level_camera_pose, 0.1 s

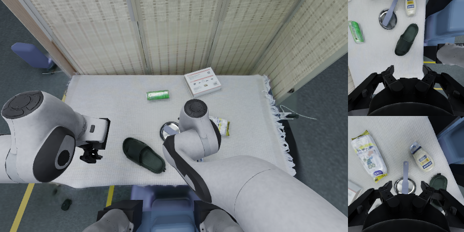R 67 731 198, 0 100 1, -55 1 -83, 85. L -269 582 122, 3 100 -3, -1 -3 -100, 85. Camera 887, 1 92 39, 100 -1 0
R517683299500600501445501417085 L433646281503600497499497400085

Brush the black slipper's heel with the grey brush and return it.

R515691302500600500442500418085
